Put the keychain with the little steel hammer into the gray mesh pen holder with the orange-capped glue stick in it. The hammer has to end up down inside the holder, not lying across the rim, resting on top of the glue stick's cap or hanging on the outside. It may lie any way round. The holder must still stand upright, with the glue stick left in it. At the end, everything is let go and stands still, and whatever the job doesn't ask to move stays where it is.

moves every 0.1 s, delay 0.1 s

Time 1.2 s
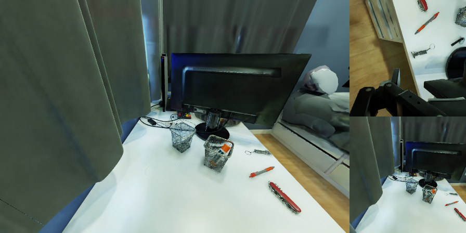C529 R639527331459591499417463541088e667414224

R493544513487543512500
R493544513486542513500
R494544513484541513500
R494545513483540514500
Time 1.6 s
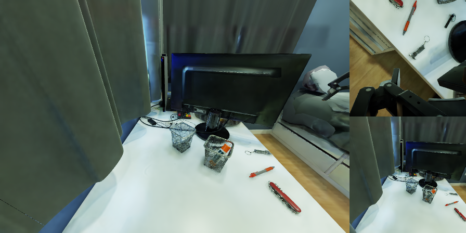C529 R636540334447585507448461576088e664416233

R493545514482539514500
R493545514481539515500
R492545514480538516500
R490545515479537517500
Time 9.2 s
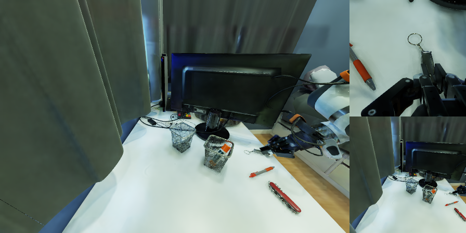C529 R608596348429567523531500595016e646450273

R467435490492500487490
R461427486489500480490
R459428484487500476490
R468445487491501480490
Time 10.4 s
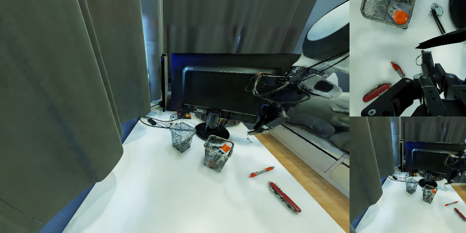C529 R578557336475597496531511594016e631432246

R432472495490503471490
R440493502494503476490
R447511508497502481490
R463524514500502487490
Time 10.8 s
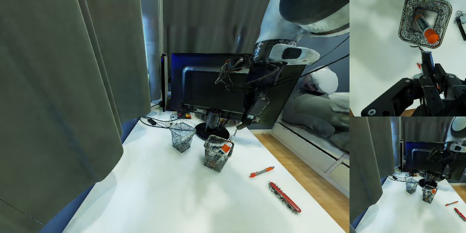C529 R557548329496599486535514593016e622437244

R476528516501501491490
R488521516501501494490
R495511515501501496490
R497502513501502497490
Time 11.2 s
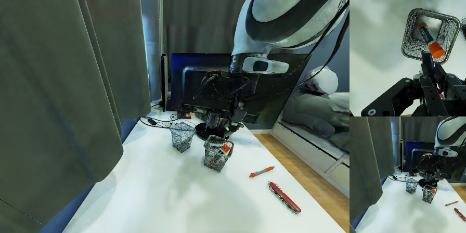C529 R551555330501599486535513593016e615445246

R499498512501502498490
R500498511
R500499510
R500501509
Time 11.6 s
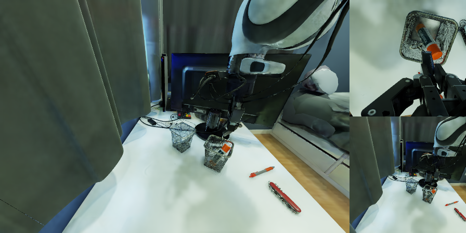C529 R551554331502599486536512592016e614447247

R500502506
R499503503
R498502500
R498500499
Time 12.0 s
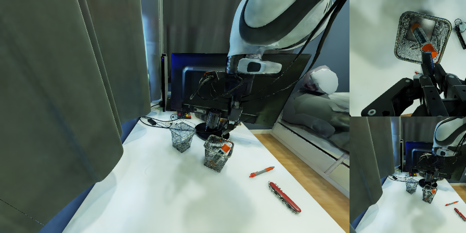C529 R551555333503599487537511592016e614448248

R499499498
R500498499
R501498499
R501499499
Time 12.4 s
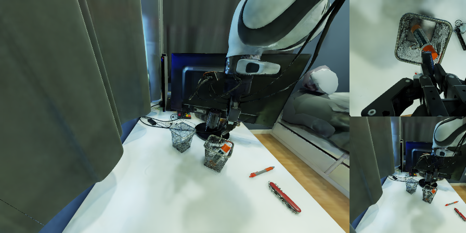C529 R551555333503599487537511592016e613449249

R501499498
R501499498
R501499498
R501499498
R498506497
R496513496
R492525497
R490536498
R488546501
R485550504
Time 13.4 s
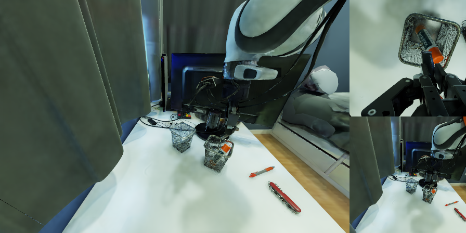C529 R550562331504599485536512592016e612451249

R487538506
R486534508
R485529509
R484528509502501503490
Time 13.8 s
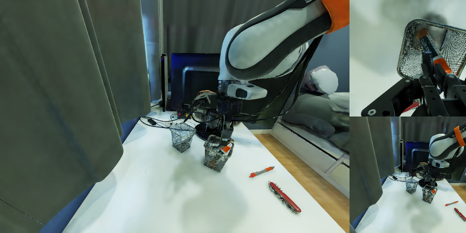C529 R548572330505599485536512593016e609457251

R486522508
R487521507
R488519507
R489518507
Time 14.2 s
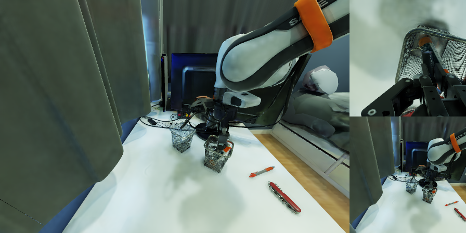C529 R546577330505599486536511593016e608460252

R489518507
R490517507
R490517507
R490516506
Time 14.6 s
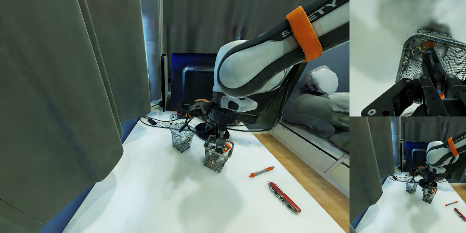C529 R545580330505599486536511593016e607463253

R490516506
R490513506
R491510506
R492508506
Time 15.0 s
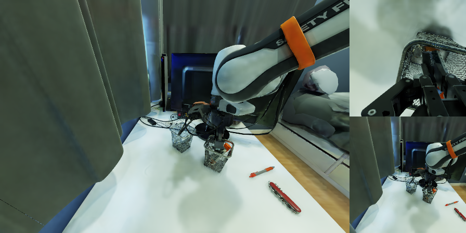C529 R545582330505599486536511593016e607464253

R493507506
R493507506
R493507506
R494507505
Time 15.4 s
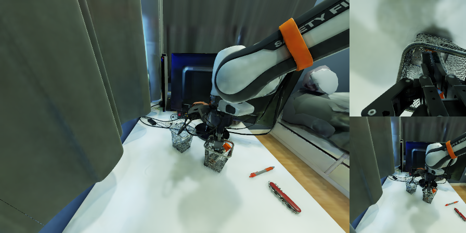C529 R544583331504599486536511592016e606465253

R496505504
R498503502
hold
hold
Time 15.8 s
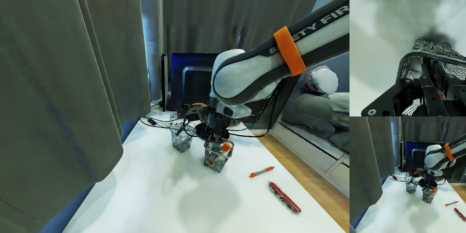C529 R543584332503599487537511592016e606467254

R501498500
R502498500
R502498500
R502499500
R501499499
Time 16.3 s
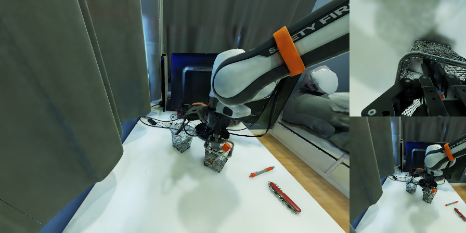C529 R543584332503599487537511592016e606467254

R501499498
R501499498
R501499498
R501499498
R501499498499499499514
R501499498499499499506
R501499498499499499506
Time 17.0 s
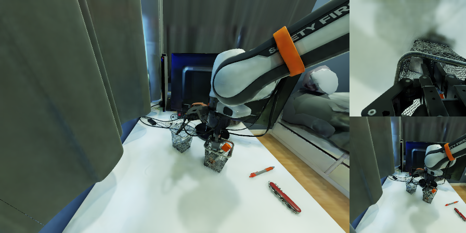C529 R543584332503599487537511592023e606467254

R501499498
hold
hold
hold
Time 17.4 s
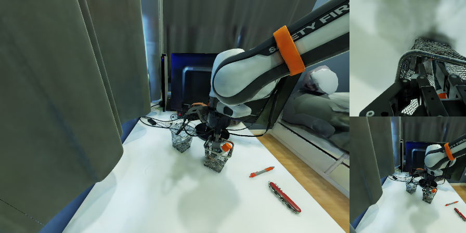C529 R543584332503599486536511592022e606467254

hold
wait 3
R501494502
R501488502
R502474503
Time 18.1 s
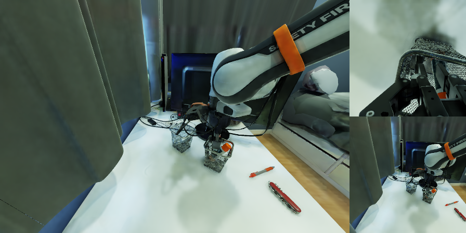C529 R543583332504599487536511593022e606466254

R503462503
R504450503
R505443503
R506446502
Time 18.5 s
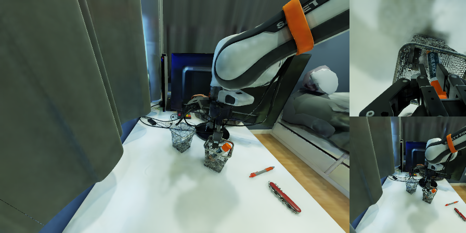C529 R543572334503599487536511593022e608462253

R506452501
R506464500
R505473500
R504485499
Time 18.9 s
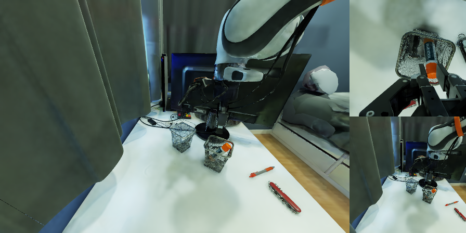C529 R544558335503599486536512593022e610456252

R504493499
R503498499
R503500499
R503500499
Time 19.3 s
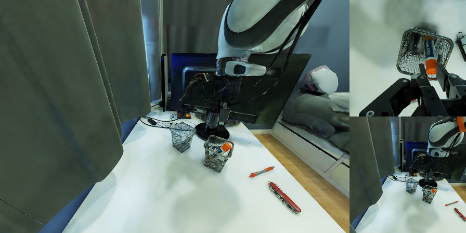C529 R544557335503599486535512593022e611455251

R503500499
R502499499
R502499498
R501499498
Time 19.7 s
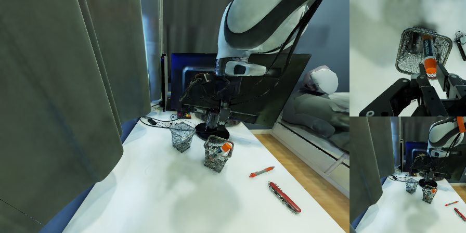C529 R544557335504599487535511593022e611455251

R501499498
R501499498
R501499498
hold
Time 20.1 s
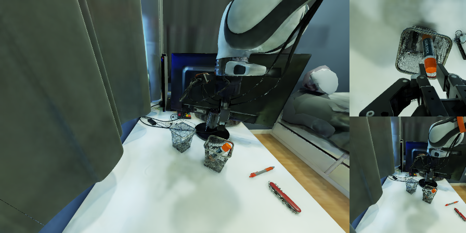C529 R545557335504599487536511593022e611455251

hold
hold
hold
R499501501
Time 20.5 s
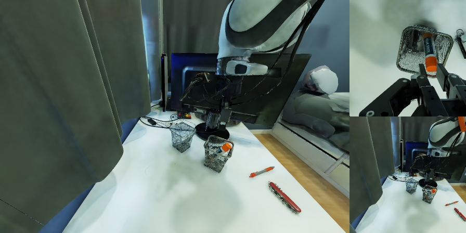C529 R545556334504599486536511593022e611454251

R499501501
R499501502
R499501502
R499501502
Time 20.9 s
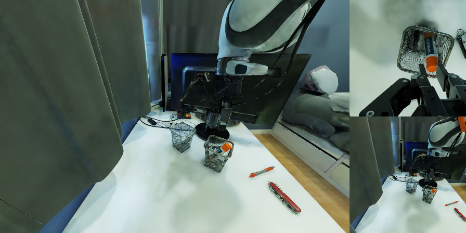C529 R545556334504599486536512593022e611454251

R499501502
R499501502
hold
hold
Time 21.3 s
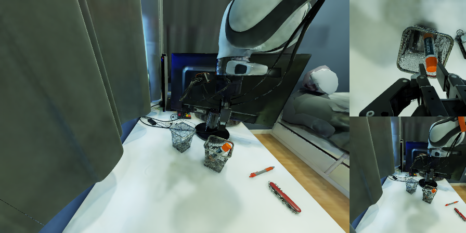C529 R545556334504599487536511593022e611454251

hold
hold
hold
hold
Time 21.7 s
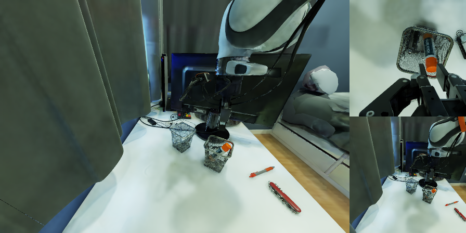C529 R545556334504599487536511593022e611454251

done
